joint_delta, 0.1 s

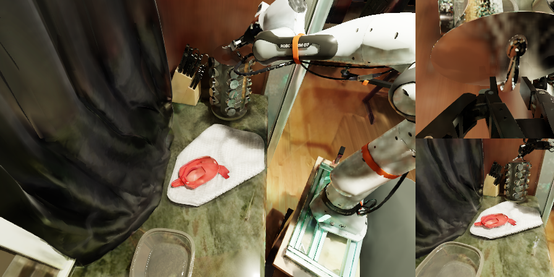R joints -28 -12 7 -126 7 159 -7, 612 -234 368, 66 -24 -71, 34 94 0, 32. Camera 207 598 880, 35 -53 -78, -84 -55 0

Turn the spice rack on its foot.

R503518501509503513497499
